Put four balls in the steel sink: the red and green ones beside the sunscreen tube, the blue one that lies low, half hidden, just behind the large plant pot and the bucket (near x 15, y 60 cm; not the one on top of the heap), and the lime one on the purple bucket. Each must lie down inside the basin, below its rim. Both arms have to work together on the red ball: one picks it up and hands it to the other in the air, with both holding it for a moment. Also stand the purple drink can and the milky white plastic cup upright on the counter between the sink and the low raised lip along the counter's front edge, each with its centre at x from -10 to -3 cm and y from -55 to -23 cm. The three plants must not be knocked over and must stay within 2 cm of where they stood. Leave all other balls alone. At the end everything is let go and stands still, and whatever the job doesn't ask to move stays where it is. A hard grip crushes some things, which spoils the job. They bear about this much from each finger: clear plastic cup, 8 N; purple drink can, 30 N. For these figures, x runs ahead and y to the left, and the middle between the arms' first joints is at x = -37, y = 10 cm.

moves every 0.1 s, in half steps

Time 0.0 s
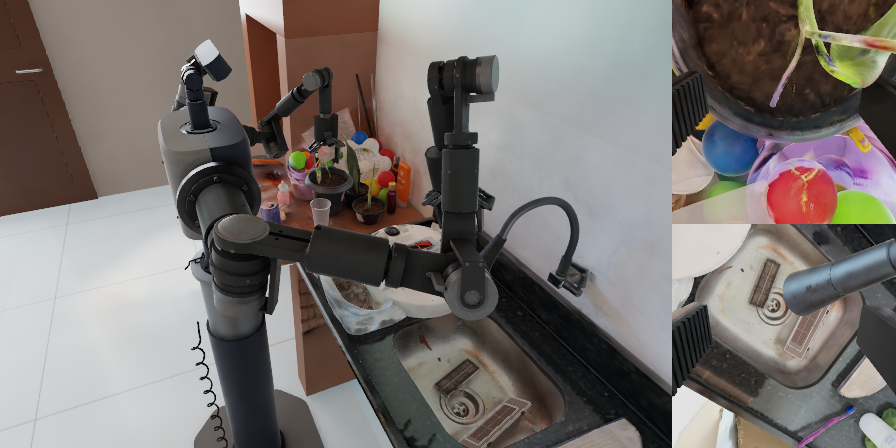C535 R565633441529595510586479454073e552621394 L487690626502600499408501460075e430658646

L500496506500494500500e497498503
L493488521497478501500e490490513
L488476543494456500500e477482525
L483464560490440498500e466474534
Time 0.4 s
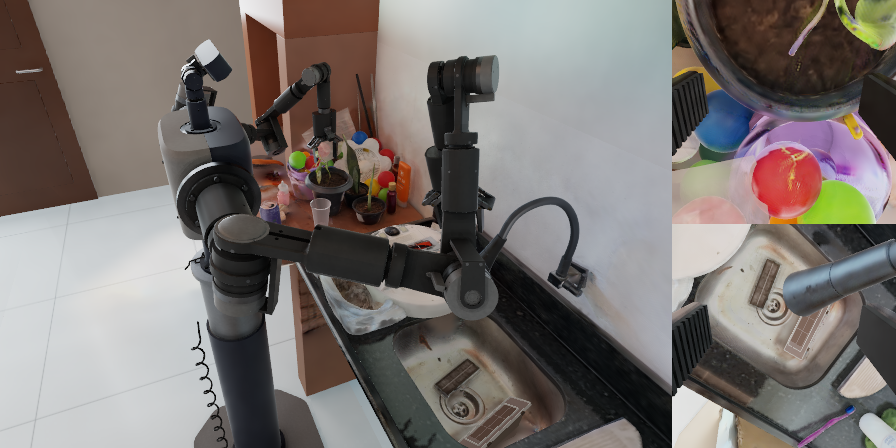C535 R565633441529595510586479454073e552621394 L486687632503600496420500440075e427656650

L477456571488430497500e460470538
L473452573487426499500e456468538
L473452569486428498500e457468534
L476454562486436498500e459472530
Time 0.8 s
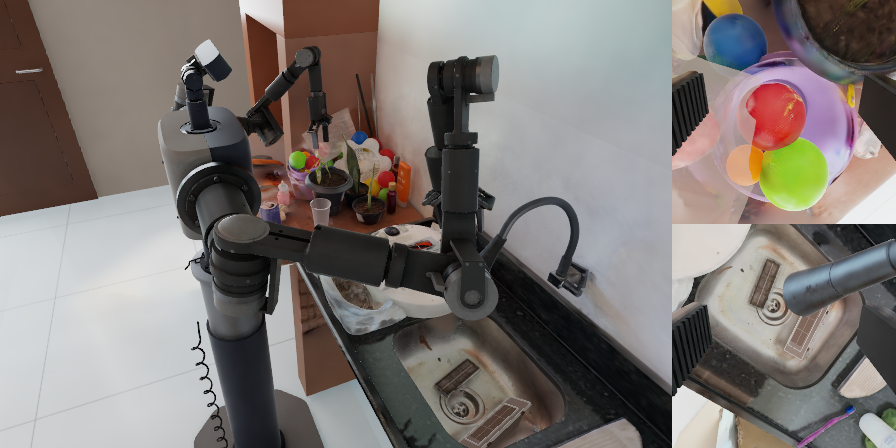C535 R565633441529595510586479454073e552621394 L480677646508599489462493408075e419651657

L478462547487452499500e467476523
L486476529494472500500e479486513
L494490510498490499500e493494506
hold
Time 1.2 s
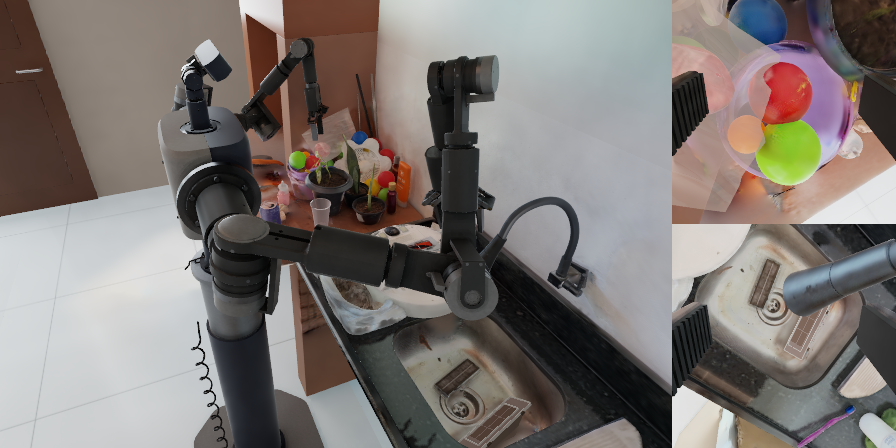C535 R565633441529595510586479454073e552621394 L478673652512598487480489403075e414648660

hold
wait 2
L522536499494482504500e506518492
L563624505485442511500e512562471
L572702509481416520500e511596453
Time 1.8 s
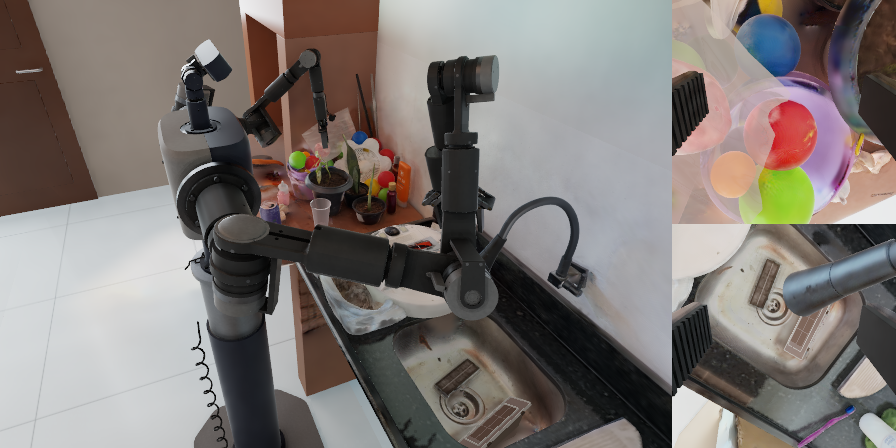C535 R565633441529595510586479454073e552621394 L487688654513598484509483402075e415654657

L542686503487434521500e505584457
L509594495493474512500e501540477
L498522495
hold
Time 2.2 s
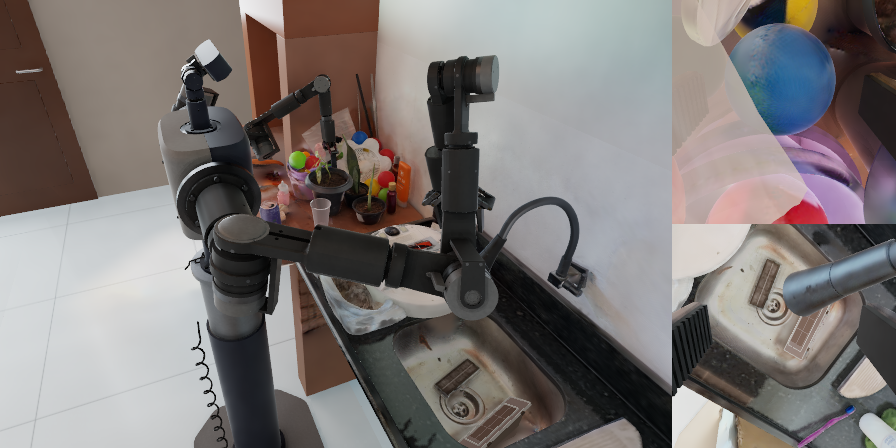C535 R565633441529595510586479454073e552621394 L490706654509598481531479407075e416664652

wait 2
L500510500
L498520499
L499524497
L500526496
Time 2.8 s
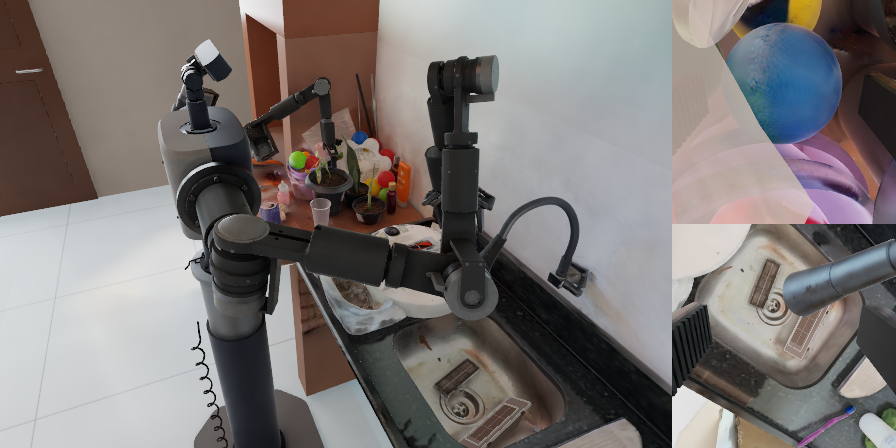C535 R565633441529595510586479454073e552621394 L490709653510598481531479407075e415665651

L500524494
L500522494
L500520496
L500518496
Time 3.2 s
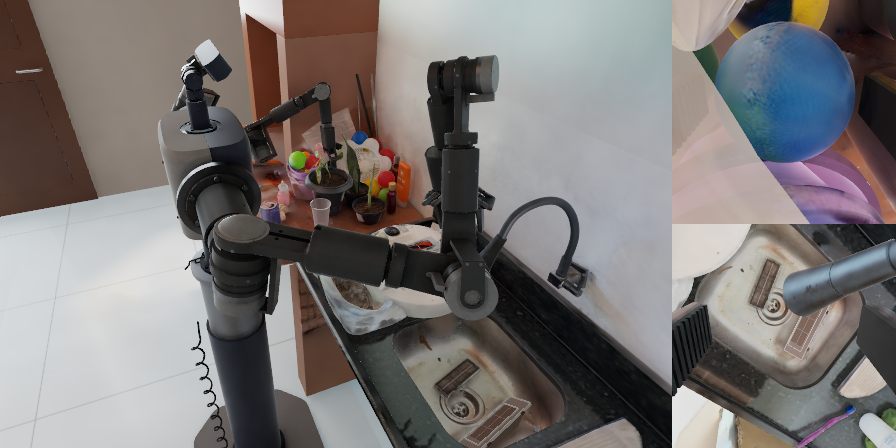C535 R565633441529595510586479454073e552621394 L491713653509598481531479407075e414667651

L499510497502500501495
L498502499502500501495
L500500500500500500495
L500500500500500500492
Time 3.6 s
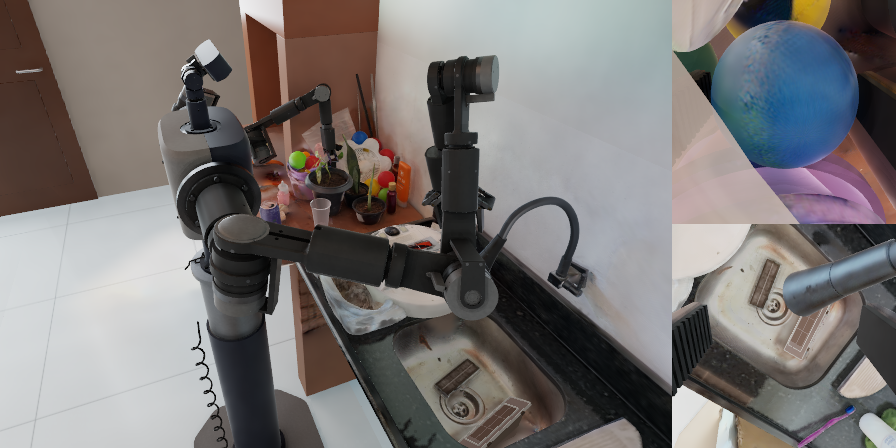C535 R565633441529595510586479454073e552621394 L491714653509598482531480407069e414667650

L500500500500500500492
L500500500500500500492
L500500500500500500492
L500500500500500500495
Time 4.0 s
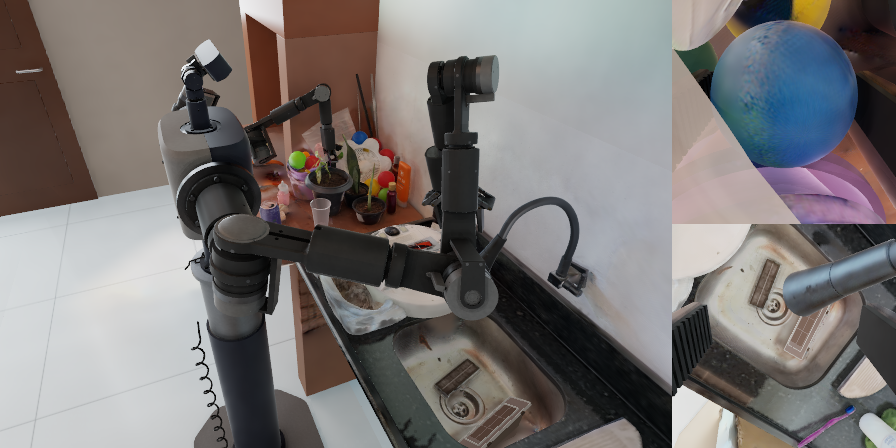C535 R565633441529595510586479454073e552621394 L490714653509598482531480407067e414667650

L500500500500500500495
L500500500500500500506
hold
L504490502
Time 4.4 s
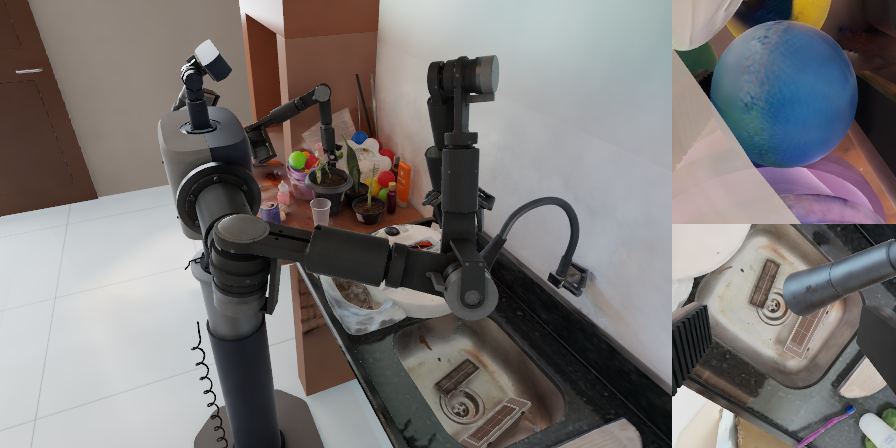C535 R565633441529595510586479454073e552621394 L490714653509598482531480407067e414667650

L507480503502500496500
L511474505502500494500
L511474505504498495500
L509472504
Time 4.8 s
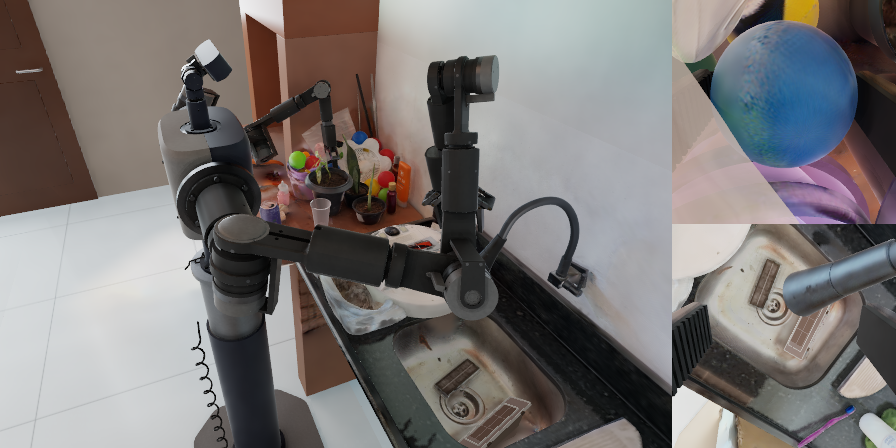C535 R565633441529595510586479454073e552621394 L492710653512598484531481407067e415666651

L507472505502500496500
L507470505502500494500
L504470506504498495500
L502472505504498495500
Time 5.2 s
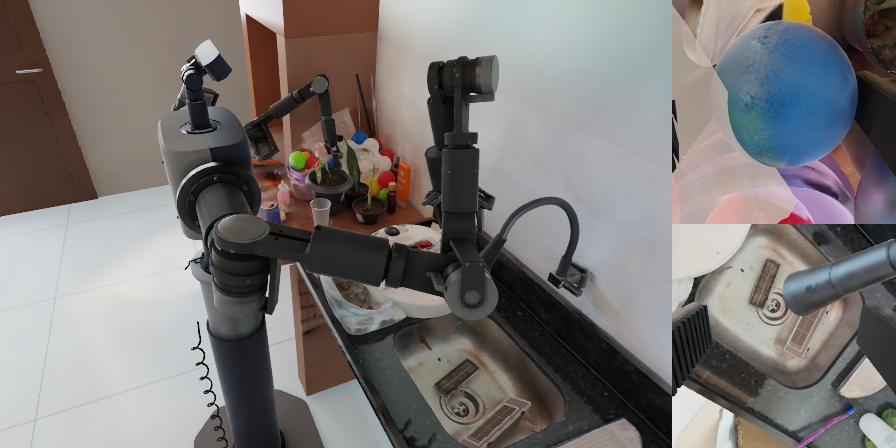C535 R565633441529595510586479454073e552621394 L493704654515598486531482407067e415664652

L502472505
L500472504502500494500
L498470504502500494500
L497484503
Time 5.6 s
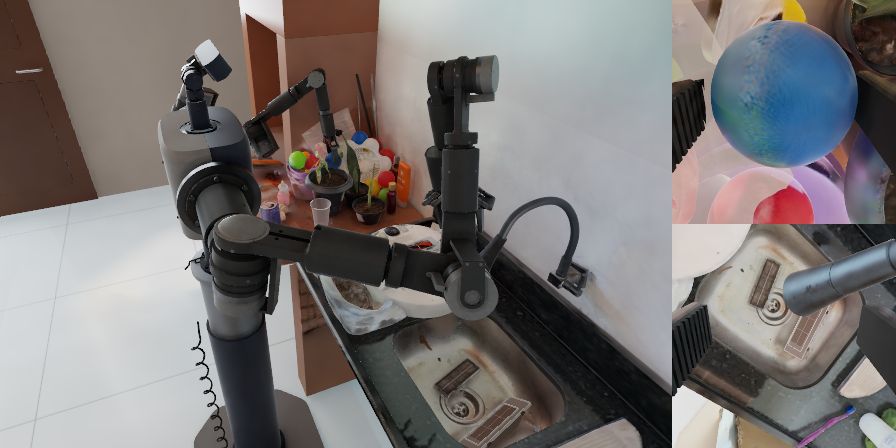C535 R565633441529595510586479454073e552621394 L493699655517598487530482406067e415663653

L501494503
hold
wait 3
L506466511506506492500e491484511
L515386532521524472500e470442541
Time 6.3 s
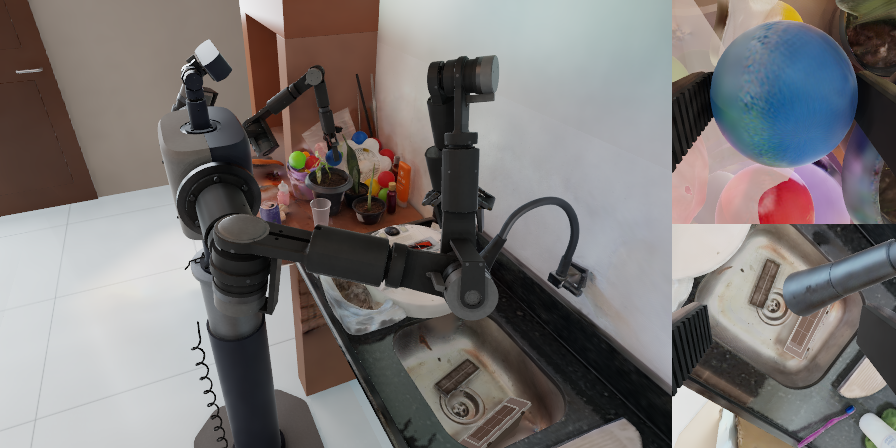C535 R565633441529595510586479454073e552621394 L494693656522597490525484404067e413659655

L510306548536542456500e438396565
L488276545545548454500e415378568
L467304527545542460500e408392553
L466376514532526476500e429432529
